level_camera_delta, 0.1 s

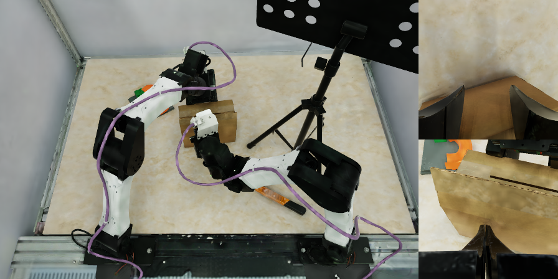R -60 845 489, -37 24 90, 92 -1 39, 0. L -36 854 629, 26 80 54, 96 -28 -6, 52. Camera 950, -3 87 48, 100 3 0

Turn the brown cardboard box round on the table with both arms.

R489513493498515499500 L511500464493530500499
